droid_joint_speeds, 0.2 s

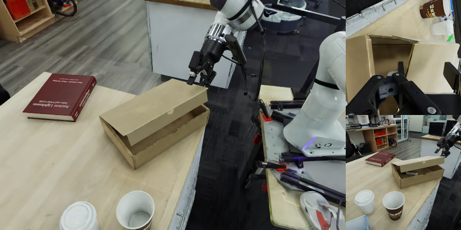R joints 5 -11 -28 -151 65 117 -29, 435 29 160, 31 79 -53, 45 37 81, 60. Camera 404 617 640, 12 -68 -73, -98 -17 0

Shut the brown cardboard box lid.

[0.03, 0.15, -0.02, -0.02, 0.04, -0.04, -0.41, 0.32]
